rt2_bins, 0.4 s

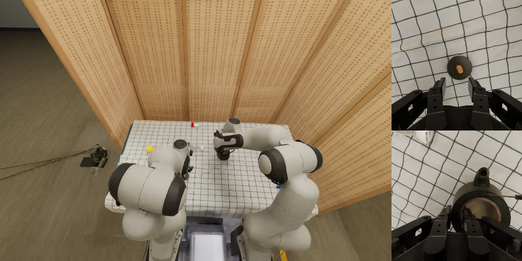R 505 -61 103, -8 13 -99, 48 -87 -15, 15. L 349 187 104, 1 1 -100, -20 -98 -1, 35. Camera -127 75 1153, 62 4 -79, 7 -100 0

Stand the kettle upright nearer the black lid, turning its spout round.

0 117 135 127 128 128 185 254 129 124 113 127 128 181 149
